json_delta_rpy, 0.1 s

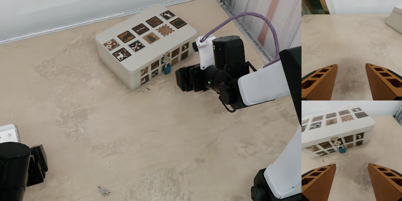R 389 -304 62, 82 9 -56, 6 -100 -8, 68. L 289 159 65, 83 -4 -55, -4 -100 2, 59. Camera -120 -12 697, 57 -19 -80, -33 -94 -1

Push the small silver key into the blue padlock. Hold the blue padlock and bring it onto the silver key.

{"right": {"position": {"x": 2.4, "y": 2.4, "z": 0.1}, "rotation": {"roll": -0.6, "pitch": 1.1, "yaw": 1.3}, "grip": 0.61}, "left": {"position": {"x": -13.7, "y": -18.4, "z": 1.1}, "rotation": {"roll": -0.1, "pitch": 0.9, "yaw": 1.6}, "grip": 0.47}}
